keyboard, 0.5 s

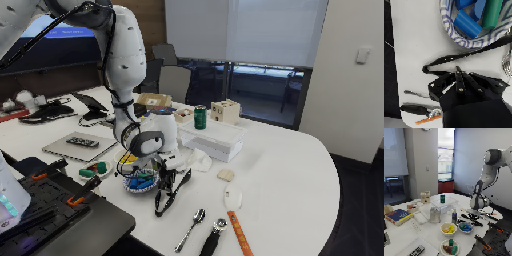R -99 591 640, 0 100 -1, 29 1 96, 0. Camera 614, -1 43 90, 100 2 0

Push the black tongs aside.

> a20 s29
